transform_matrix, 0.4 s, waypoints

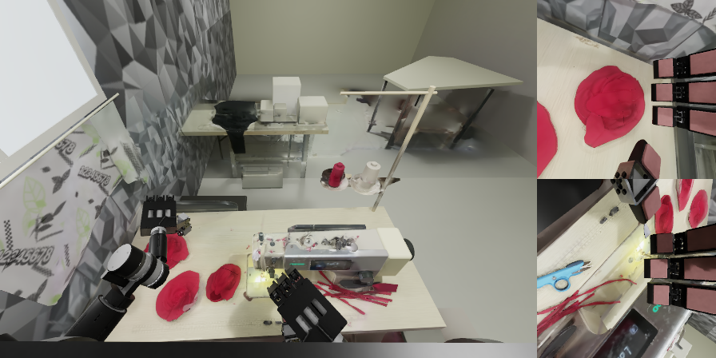R 334 -41 168, 9 88 -47, 100 -6 8, 28, tips -24 93 159, -31 122 151, -40 139 124, -37 159 100. L 624 392 143, 64 -44 -63, -44 -88 17, 42, tips -22 -99 157, -31 -140 156, -36 -161 132, -36 -179 105. Base. Camera 107 0 884, 73 1 -68, 0 -100 -1
right matrix: -0.044 0.995 0.086 0.334 0.474 -0.055 0.879 -0.041 0.879 0.080 -0.469 0.168; gripper: 0.028; thumb: -0.024 0.093 0.159; index: -0.031 0.122 0.151; middle: -0.040 0.139 0.124; ring: -0.037 0.159 0.100
left matrix: 0.633 -0.437 0.639 0.624 -0.167 -0.883 -0.439 0.392 0.756 0.172 -0.632 0.143; gripper: 0.042; thumb: -0.022 -0.099 0.157; index: -0.031 -0.140 0.156; middle: -0.036 -0.161 0.132; ring: -0.036 -0.179 0.105
base: 0.000 0.000 0.000

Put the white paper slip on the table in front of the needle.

right matrix: -0.039 0.999 0.017 0.334 0.508 0.005 0.861 0.035 0.860 0.043 -0.508 0.078; thumb: -0.024 0.092 0.160; index: -0.031 0.123 0.152; ring: -0.037 0.160 0.100
left matrix: 0.633 -0.437 0.639 0.624 -0.167 -0.883 -0.439 0.392 0.756 0.171 -0.632 0.143
